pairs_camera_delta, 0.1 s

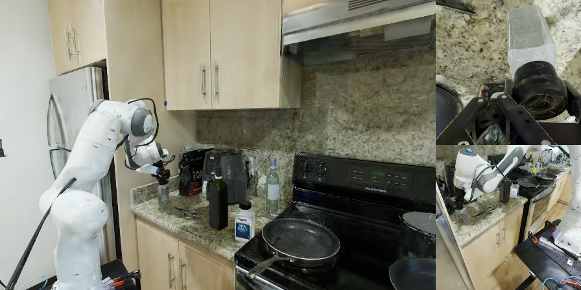R -339 225 1367, 17 84 51, -91 -6 40, 55. Camera 562, -1 -99 -14

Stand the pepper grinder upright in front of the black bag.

position x=+1 y=-1 z=-2 rotation rx=+0.0 ry=+0.0 rz=-0.1 grip=-40
